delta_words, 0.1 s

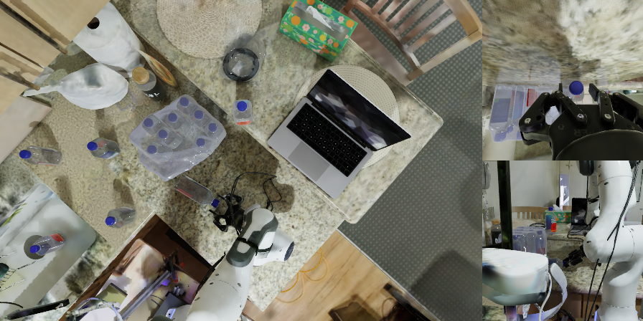R -95 1230 -103, -73 56 39, -48 -1 -88, 60. Camera 1481, 0 100 5, 100 0 0

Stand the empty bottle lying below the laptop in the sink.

R right 1 down 4 away 1 tipright 1 open 1
